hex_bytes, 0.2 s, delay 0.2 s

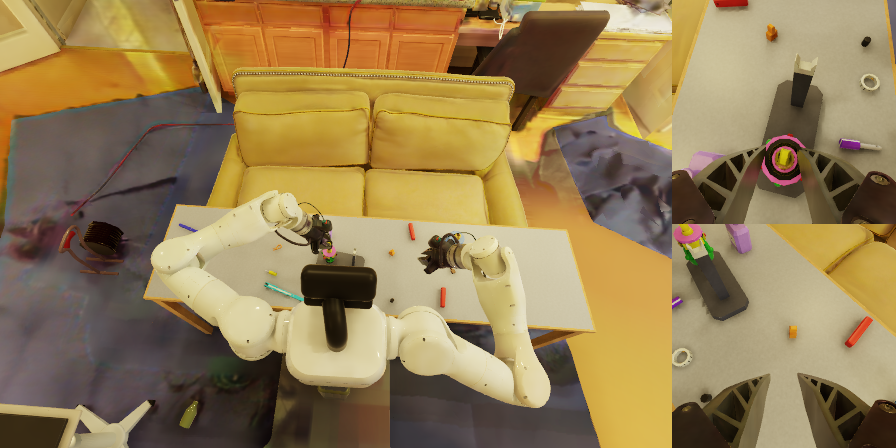R 305 1104 482, -41 83 38, 67 0 74, 21. L -29 1129 548, 50 87 1, 1 1 -100, 26. Camera 1500, 0 87 49, 100 0 0

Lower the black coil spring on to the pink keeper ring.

800800800800800800BD97DF80A83D800800800FFF
